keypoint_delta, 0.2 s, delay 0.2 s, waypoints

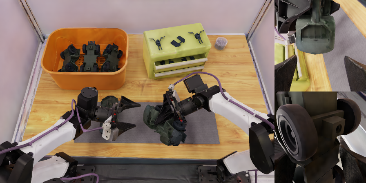R 78 784 318, -89 34 -29, 41 88 -24, 69. L -19 790 364, 98 17 -13, -21 77 -60, 83. Camera 969, -1 86 51, 100 1 0

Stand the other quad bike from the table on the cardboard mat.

R499500501518538490485466510 L506492503497498489500489491
